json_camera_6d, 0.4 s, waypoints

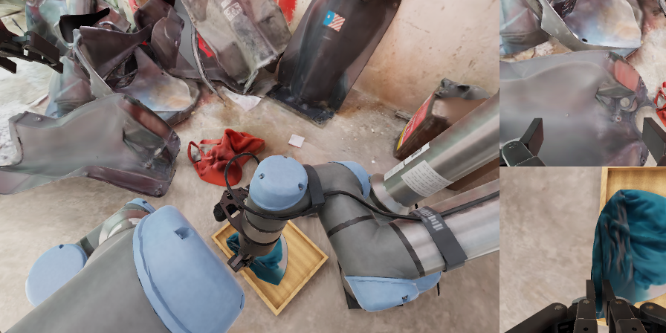R -4 217 583, -16 65 75, 69 -47 55, 9. L -435 -201 519, -4 11 99, 100 -1 4, 87. Camera 755, 2 -55 -83
{"right": {"position": [-0.004, 0.217, 0.583], "rotation": [-0.710, -0.599, 0.372, 0.687, -0.472, 0.552], "gripper": 0.009}, "left": {"position": [-0.435, -0.201, 0.519], "rotation": [-0.017, -0.993, 0.113, 0.999, -0.013, 0.040], "gripper": 0.087}}

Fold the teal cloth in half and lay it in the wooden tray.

{"right": {"position": [-0.010, 0.220, 0.579], "rotation": [-0.710, -0.599, 0.372, 0.685, -0.464, 0.561], "gripper": 0.000}, "left": {"position": [-0.435, -0.201, 0.519], "rotation": [-0.017, -0.993, 0.113, 0.999, -0.013, 0.040], "gripper": 0.087}}
